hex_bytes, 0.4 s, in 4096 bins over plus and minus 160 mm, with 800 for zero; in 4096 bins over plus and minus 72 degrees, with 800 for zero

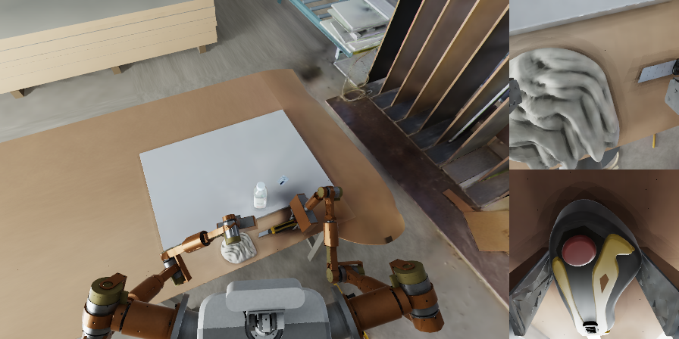R 191 1289 535, -32 94 -10, 32 1 -95, 43. L -52 1206 470, 13 97 22, 97 -17 16, 84. Camera 1307, 0 83 55, 100 0 0

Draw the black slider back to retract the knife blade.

803814813800800800FFF776ACD8C06AB8F7B52002
